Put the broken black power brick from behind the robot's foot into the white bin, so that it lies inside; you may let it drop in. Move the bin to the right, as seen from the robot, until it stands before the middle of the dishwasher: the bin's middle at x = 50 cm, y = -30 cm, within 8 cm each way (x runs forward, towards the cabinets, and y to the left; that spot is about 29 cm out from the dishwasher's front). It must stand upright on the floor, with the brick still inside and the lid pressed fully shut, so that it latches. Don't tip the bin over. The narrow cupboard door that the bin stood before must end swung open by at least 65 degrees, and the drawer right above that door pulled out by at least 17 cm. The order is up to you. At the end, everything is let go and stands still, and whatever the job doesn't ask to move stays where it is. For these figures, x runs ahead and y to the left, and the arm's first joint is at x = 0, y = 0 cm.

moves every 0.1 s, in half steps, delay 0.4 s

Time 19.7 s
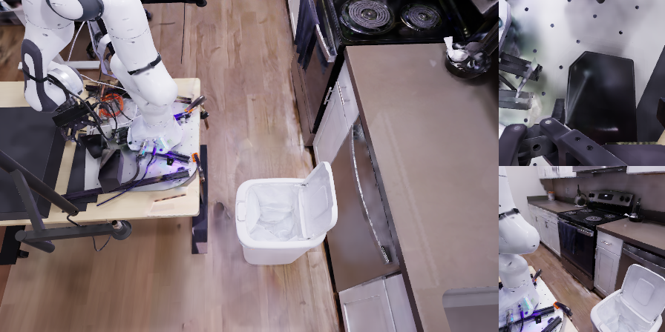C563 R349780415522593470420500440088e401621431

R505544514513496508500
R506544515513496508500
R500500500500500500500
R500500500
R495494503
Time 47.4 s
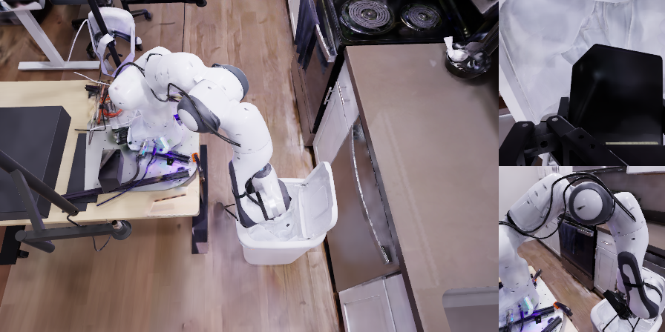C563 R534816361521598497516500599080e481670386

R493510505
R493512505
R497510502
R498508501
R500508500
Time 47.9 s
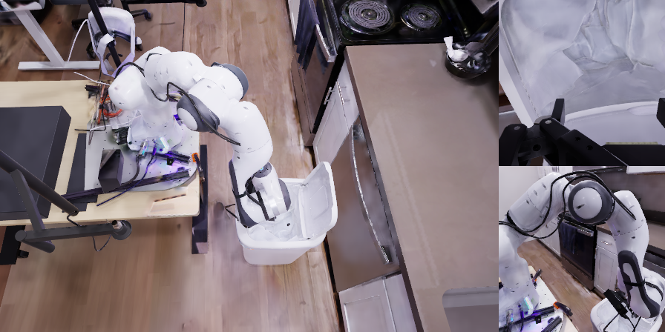C563 R535815360522598497516500599088e481669386

R502508499
R502508499
R503506498
R503504498
R505502497
R507500495
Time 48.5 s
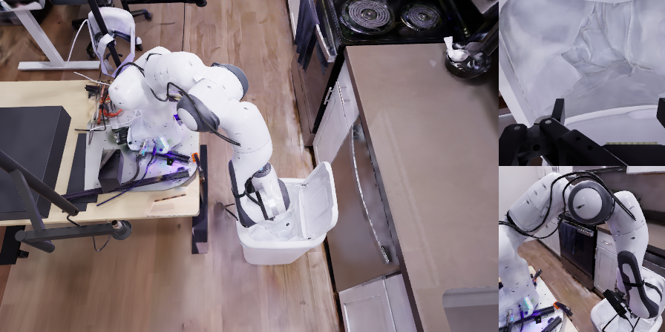C563 R534816361521598497516499599088e481669386

R507500495
R505500497
R503502498
hold
hold
hold
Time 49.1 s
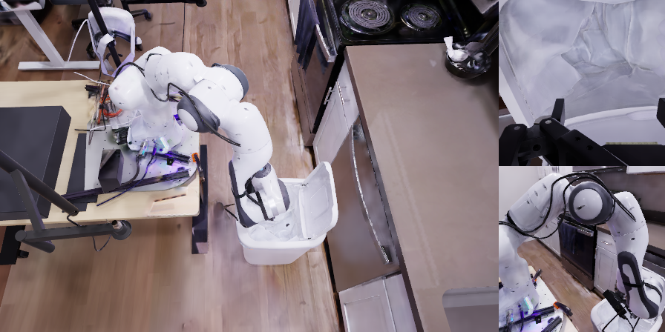C563 R534816361521598497516500599088e481670386

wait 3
R510476500499498498500
R518456502499496496500
R539412504498492489500
R553372507498490487500
R567336509496490481500
R571316512497490478500
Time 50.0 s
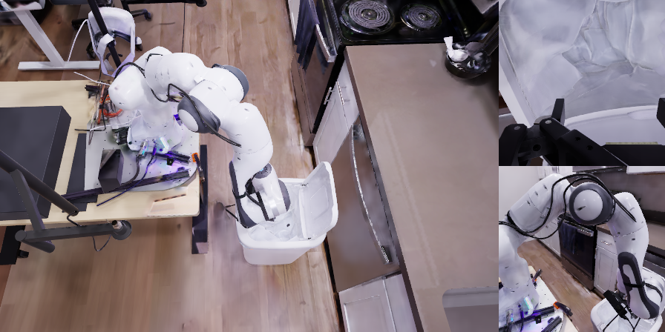C563 R535816360522598497515500599088e481668386

R570310513496492476500
R563314517497496478500
R574330519496498476500
R591348522497502475500
R621386524499504474500
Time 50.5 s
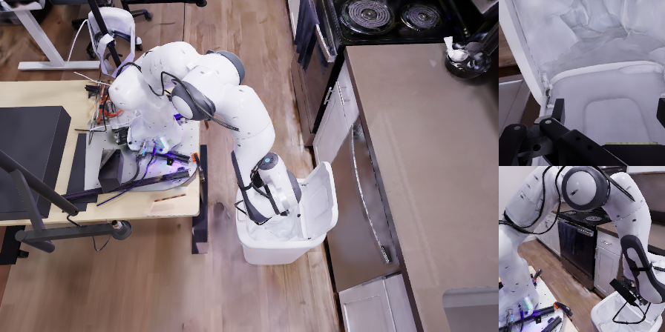C563 R550791360533594497511500599088e478659390

R647418523499504474500
R659458519501502477500
R664488513501502480500
R645520507500502486500e579602509
R625542501502502492500
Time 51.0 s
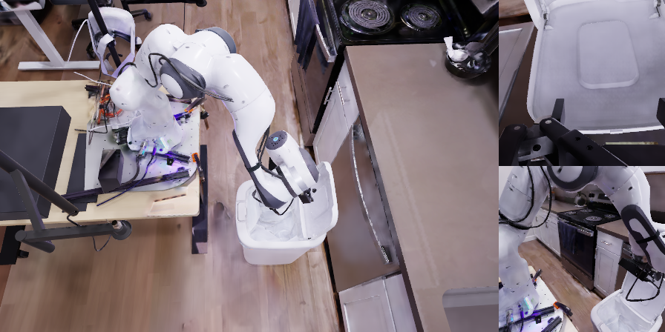C563 R569764362548587494510501599088e475651397

R580574500
R542596498504498502500
R491598494504498509500
R453590489504498512500
R409560488504498517500
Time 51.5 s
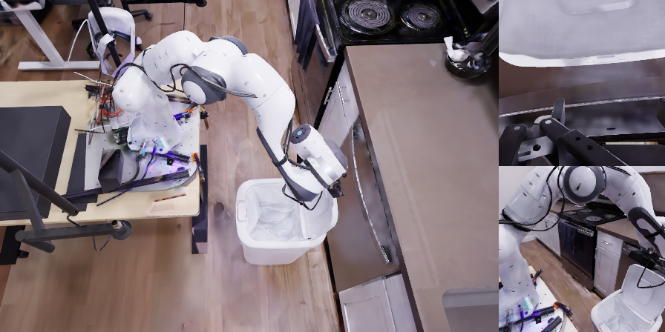C563 R594764365557582492512502599088e484661399

R374534487504496519500
R342522493504496524500
R309530498506496530500
R296542504506496533500
R294550511506496533500
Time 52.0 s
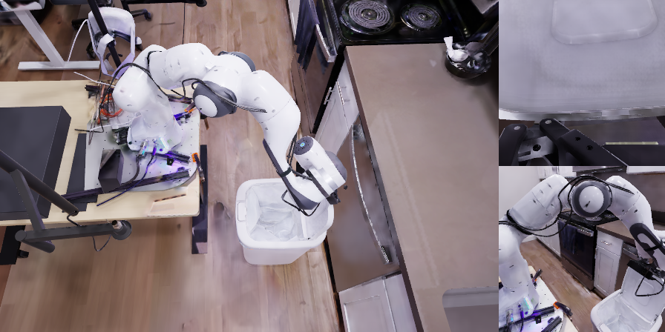C563 R590778363552585494510501599088e487668397

R301566514504494531500
R307576516503494529500
R322592516502494528500
R336596516501494526500
R358598513500492524500
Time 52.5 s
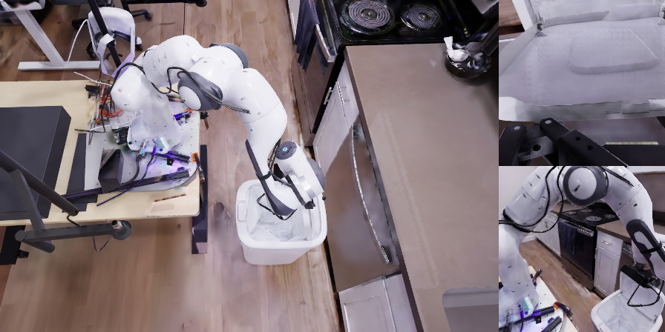C563 R561782361537593497508500600088e481660394

R374604511499492523500
R394614508500492522500
R405624507500492522500
R425620503500492517500
R441616502499494516500
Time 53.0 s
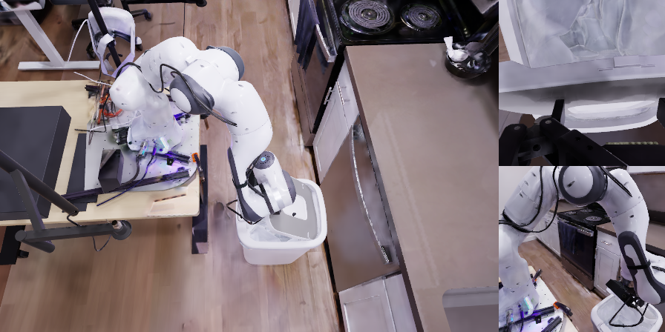C563 R533801361520598499505500600088e479661390

R462600497501494512500
R475588495500494510500
R487568492499494506500
R494554492498494504500
R498542494498494504500
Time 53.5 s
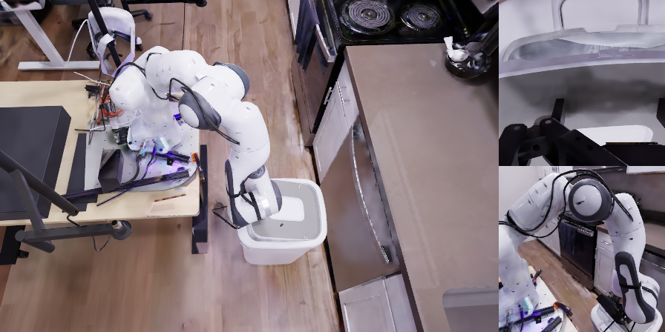C563 R518822363509600500504499600088e483671387

R501534494498494504500
R501522494
R501514497
R501512497
R500512500
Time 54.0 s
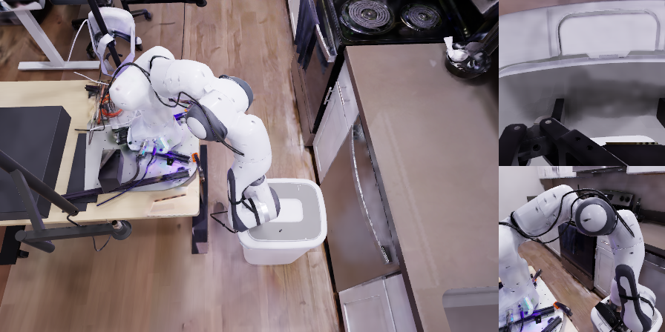C563 R516833362505600500502500600088e485681385

R500512500
R500512500
R499512498
R497512499
R497512499
R497512499
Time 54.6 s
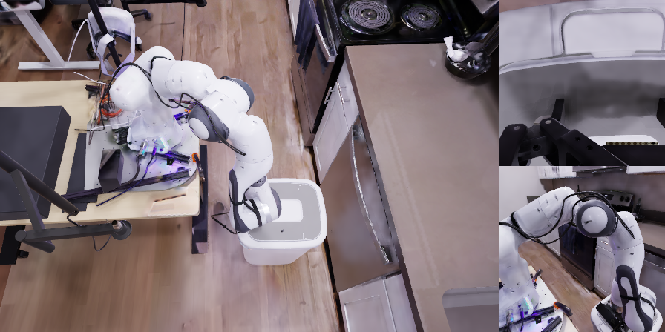C563 R516833362505600500501500600088e486682386

R497512499
R497512499
R497512499
R497492507501498502460
R497470514504494502460
R497452524507492503460
R497442538509490503460
R514432566512486496468
R527422586516482491478
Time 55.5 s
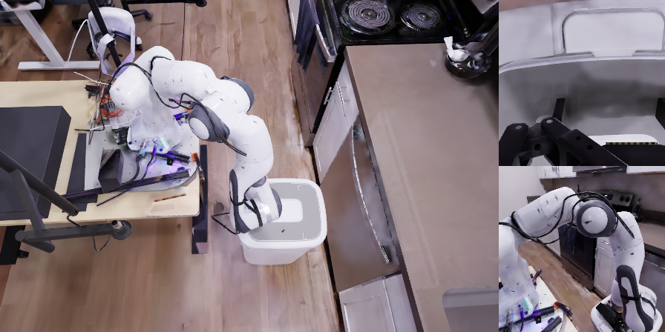C563 R516832361504600501500499600077e486682386

R549422620522478482487
R562424642526476475500
R570434654528476471500
R574444653526478467500
R578456648523482467500
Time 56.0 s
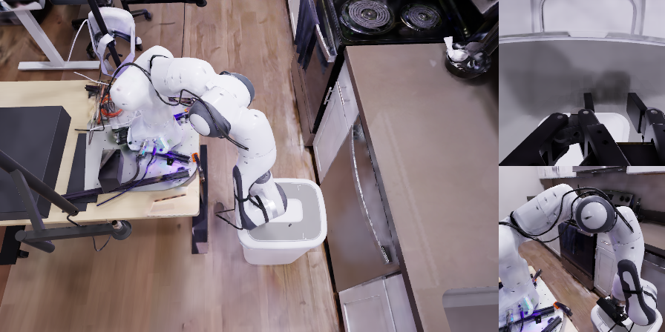C563 R522826372506599509491492599035e486679387

R581464648521484466500
R583470649519486468500
R585478651517488469500
R585482651514490468500
R585484651513490469500
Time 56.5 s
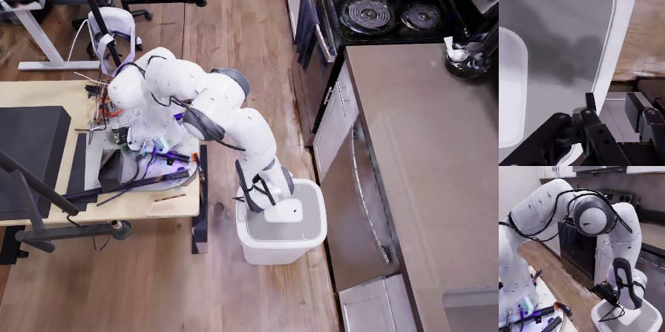C563 R539819402522594528474478594035e482676383

R585484651511492470500
R586484650510494472500
R588482648505496472500e491578472
R591480646503496473500e495588479
R591480646502498474500
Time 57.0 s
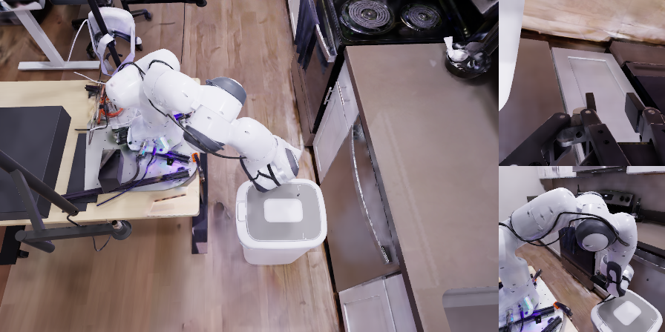C563 R556818431536585538463476590035e482684379

R586482645500498476500
R590480644499500477500
R596478645496502476500
R599476650491502477500
R600474655489504476500
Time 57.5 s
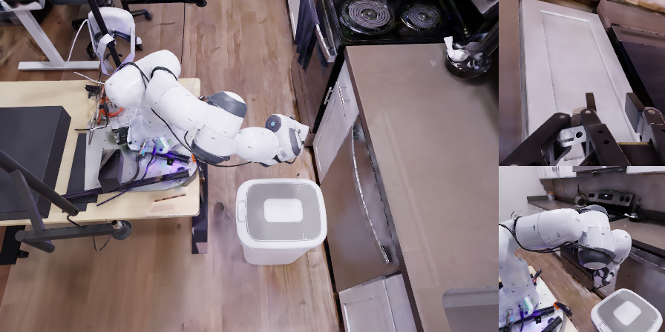C563 R572817460549578540458480589035e484698380

R596470650489506476500
R594468644489506476500e559504632
R584468622491508480500e553486629
R578466602490508482500
R564462575491506484500
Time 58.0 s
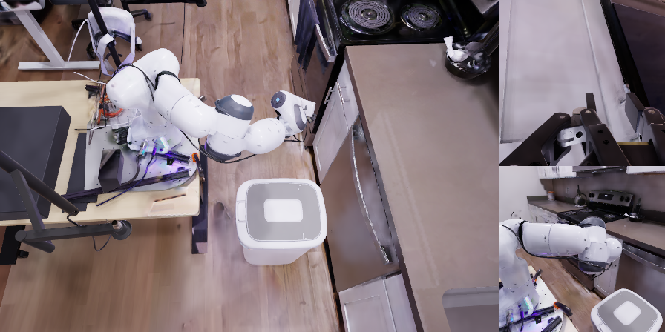C563 R587815489559573535459490591035e491711392

R552464554493504486500
R537466525496504491500e516462552
R527470508497502492500e510462532
R518472497497500495500
R514468495
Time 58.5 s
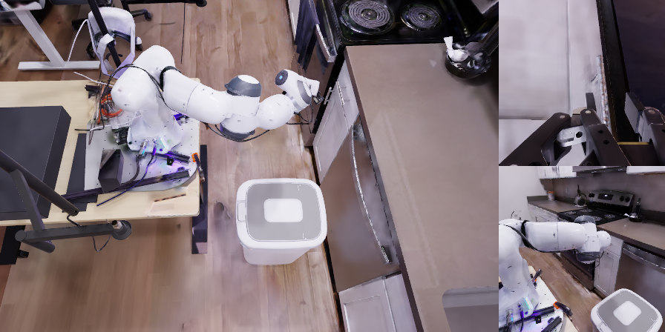C563 R598814510566569529462498592035e498713411

R511466498
R507464500
R508466502
R506470501
R502480499
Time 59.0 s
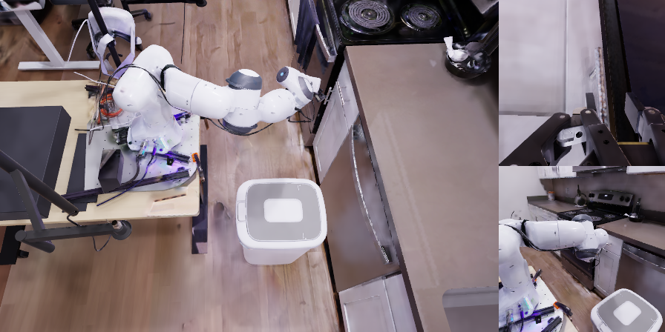C563 R600815511567569527464499593035e499713416

R498490497
R493500497
R493506497
R493506497
R496504498
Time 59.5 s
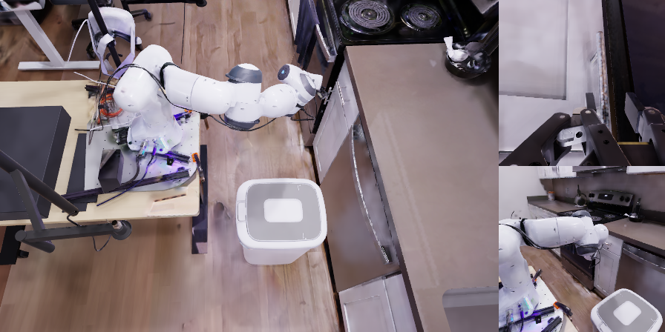C563 R602810511569567527463500593035e500709417

hold
hold
hold
hold
hold
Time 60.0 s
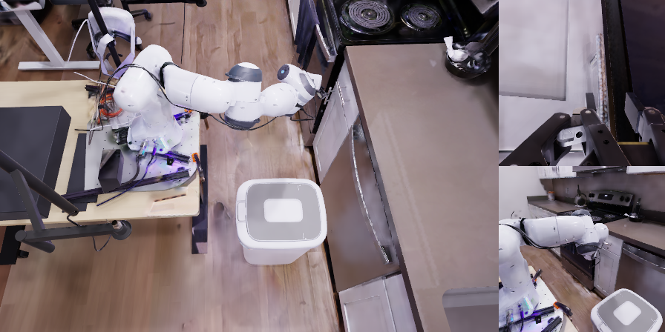C563 R601811511568568527462500593035e500708417

R501498504
R501500504
hold
hold
hold
hold
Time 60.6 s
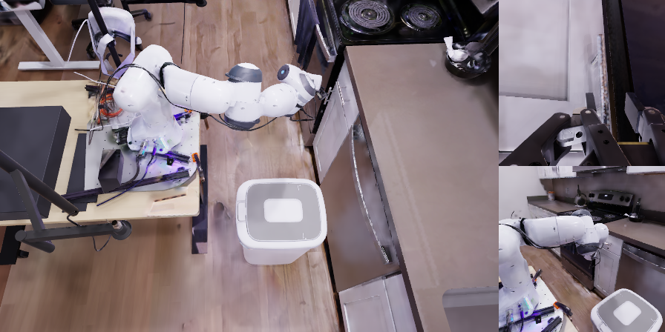C563 R601810511568568528462500593035e500708417

R508512502
R517520503
R525526505498502501500
R532532507e504520555
R536534514e504522570
R540534516
R541528518
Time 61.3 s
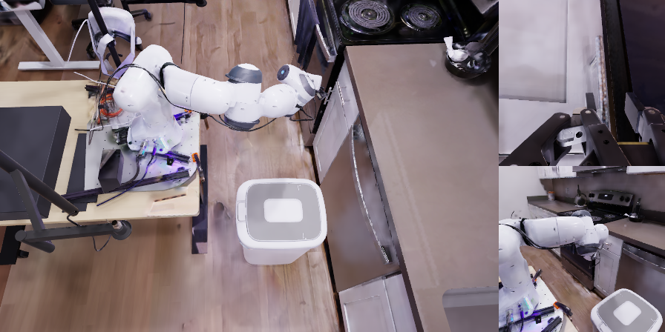C563 R601812510568568527463500593035e500709418

R540526516
R532522512e498522557
R523516509e499514547
R519508506
R517498507
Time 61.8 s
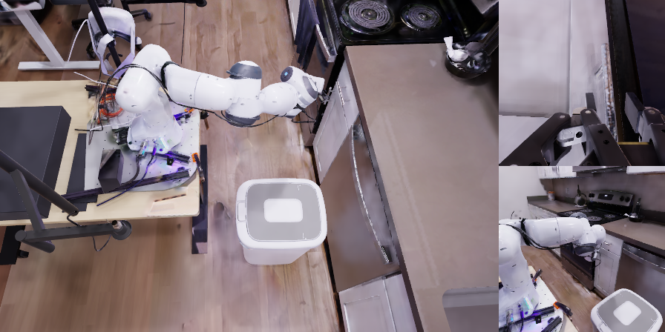C563 R605817512567569526464500593035e500713424

R515498507
R511498505
R508500504
R505500504
hold
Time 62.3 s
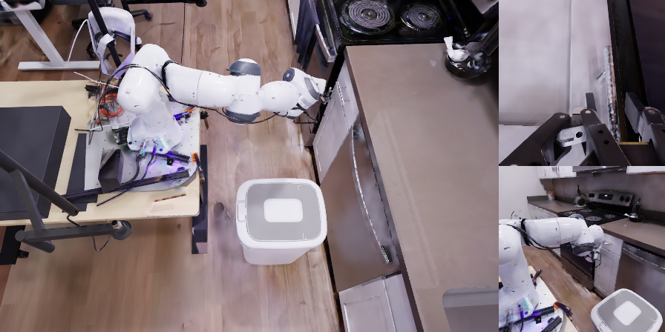C563 R607819512567569526464500593035e500715428

hold
hold
hold
hold
hold
